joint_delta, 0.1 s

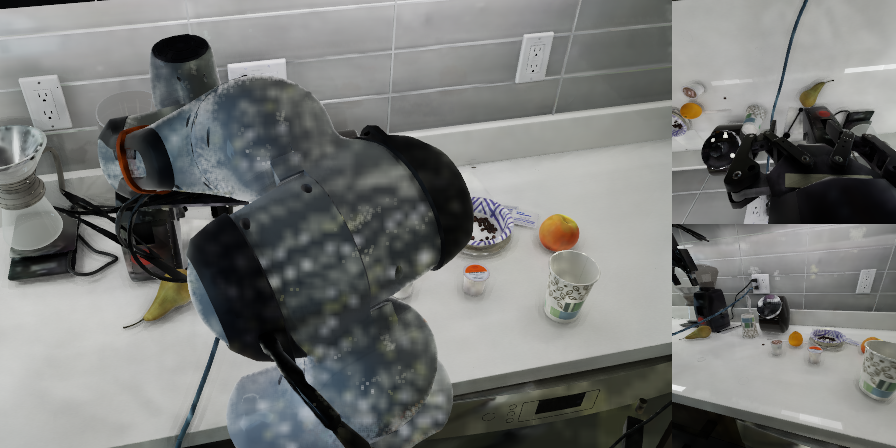R joints 11 -27 19 -148 8 135 18, 399 221 245, 23 8 -97, -13 99 5, 88. Camera -456 9 962, 76 0 -65, 0 -100 0

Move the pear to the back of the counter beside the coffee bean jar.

R419638647543383582792500
